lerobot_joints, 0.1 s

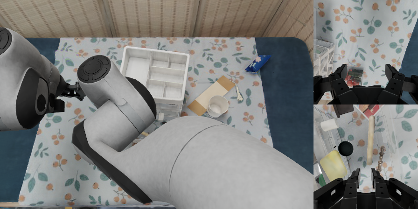R joints 26 14 12 -120 -8 132 112, 459 84 156, 0 -6 -100, -91 42 -3, 22. L joints 16 -6 -16 -137 -3 140 134, 515 258 230, 14 0 -99, -7 100 -1, 72. Camera 223 -18 858, 39 1 -92, -1 -100 -1
{"right_j1.pos": 25.5, "right_j2.pos": 14.5, "right_j3.pos": 11.5, "right_j4.pos": -120.4, "right_j5.pos": -7.7, "right_j6.pos": 132.2, "right_j7.pos": 112.0, "right_grip.pos": 26, "left_j1.pos": 16.5, "left_j2.pos": -6.2, "left_j3.pos": -15.5, "left_j4.pos": -137.4, "left_j5.pos": -2.6, "left_j6.pos": 139.6, "left_j7.pos": 133.8, "left_grip.pos": 85}

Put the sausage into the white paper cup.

{"right_j1.pos": 25.7, "right_j2.pos": 13.7, "right_j3.pos": 11.4, "right_j4.pos": -121.1, "right_j5.pos": -7.7, "right_j6.pos": 132.3, "right_j7.pos": 112.7, "right_grip.pos": 26, "left_j1.pos": 16.5, "left_j2.pos": -6.2, "left_j3.pos": -15.5, "left_j4.pos": -137.4, "left_j5.pos": -2.6, "left_j6.pos": 139.6, "left_j7.pos": 133.8, "left_grip.pos": 85}
